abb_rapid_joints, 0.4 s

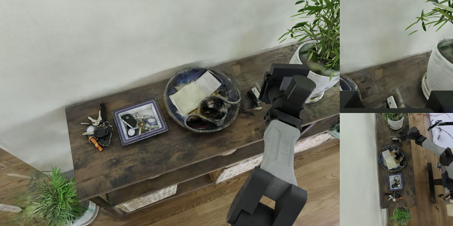R joints -48 138 114 3 -22 -11, 491 -459 113, 86 -39 -33, -40 -91 5, 34. Camera 152 3 757, 47 -16 -87, -32 -95 0
MoveAbsJ [-47.8,138.5,114.4,3.3,-21.8,-10.7], vmax, fine, tool0;
g_MoveTo 34.0;

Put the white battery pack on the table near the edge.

MoveAbsJ [-47.7,155.2,136.5,-9.1,-28.5,-16.3], vmax, fine, tool0;
g_MoveTo 33.7;
